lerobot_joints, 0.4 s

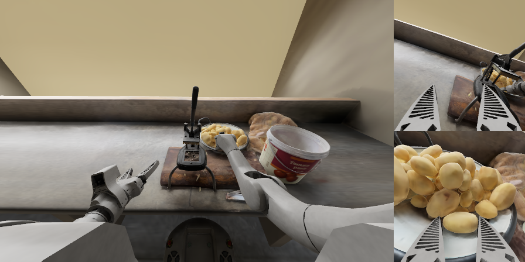R joints -41 9 -7 -67 4 -55 -32, 599 -217 67, 64 -31 -70, -17 -95 27, 94. L joints 141 -16 -10 -167 -17 30 -10, 225 264 283, 93 1 -36, 12 -95 28, 119. Base. Camera -108 23 693, 84 0 -54, 0 -100 0
{"right_j1.pos": -41.3, "right_j2.pos": 8.9, "right_j3.pos": -7.4, "right_j4.pos": -67.0, "right_j5.pos": 3.9, "right_j6.pos": -54.6, "right_j7.pos": -31.7, "right_grip.pos": 79, "left_j1.pos": 141.3, "left_j2.pos": -16.2, "left_j3.pos": -9.6, "left_j4.pos": -167.4, "left_j5.pos": -16.6, "left_j6.pos": 29.8, "left_j7.pos": -10.2, "left_grip.pos": 99, "forward.pos": 0.0, "left.pos": 0.0, "turn_left.pos": 0.0}

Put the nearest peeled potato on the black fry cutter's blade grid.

{"right_j1.pos": -45.1, "right_j2.pos": 9.2, "right_j3.pos": -8.5, "right_j4.pos": -83.6, "right_j5.pos": 3.5, "right_j6.pos": -64.4, "right_j7.pos": -32.8, "right_grip.pos": 37, "left_j1.pos": 141.3, "left_j2.pos": -16.2, "left_j3.pos": -9.6, "left_j4.pos": -167.4, "left_j5.pos": -16.6, "left_j6.pos": 29.8, "left_j7.pos": -10.2, "left_grip.pos": 99, "forward.pos": 0.0, "left.pos": 0.0, "turn_left.pos": 0.0}
